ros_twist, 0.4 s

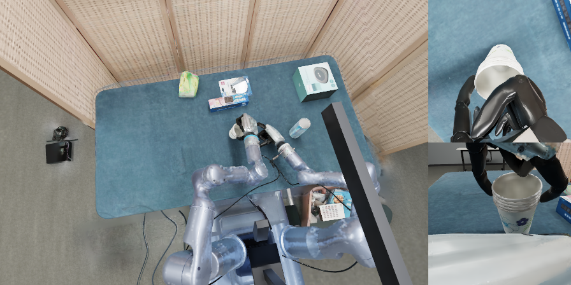R 443 -98 77, 12 97 -23, 99 -13 0, 86, tips -25 76 136, -33 146 142, -36 73 93, -45 82 72, -60 80 61. L 475 -34 114, 2 6 -100, 90 -44 0, 71, tips 33 78 131, 46 139 137, 41 79 82, 52 86 67, 65 83 53. Camera 139 135 1113, 28 -4 -96, -15 -99 -1

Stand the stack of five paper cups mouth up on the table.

right_twist: {linear: {x: 0.008, y: -0.001, z: 0.002}, angular: {x: 0.02, y: 0.00, z: 0.14}}
right_gripper: {position: 0.084}
right_thumb: {thumb_x: 0.000, thumb_y: 0.000, thumb_z: 0.000}
right_index: {index_x: 0.000, index_y: 0.000, index_z: 0.000}
right_middle: {middle_x: 0.000, middle_y: 0.000, middle_z: 0.000}
right_ring: {ring_x: 0.000, ring_y: 0.000, ring_z: 0.000}
right_little: {little_x: 0.000, little_y: 0.000, little_z: 0.000}
left_twist: {linear: {x: -0.010, y: 0.000, z: 0.003}, angular: {x: -0.31, y: 0.18, z: 0.19}}
left_gripper: {position: 0.069}
left_thumb: {thumb_x: 0.000, thumb_y: 0.000, thumb_z: 0.000}
left_index: {index_x: 0.000, index_y: 0.000, index_z: 0.000}
left_middle: {middle_x: 0.000, middle_y: 0.000, middle_z: 0.000}
left_ring: {ring_x: 0.000, ring_y: 0.000, ring_z: 0.000}
left_little: {little_x: 0.000, little_y: 0.000, little_z: 0.000}
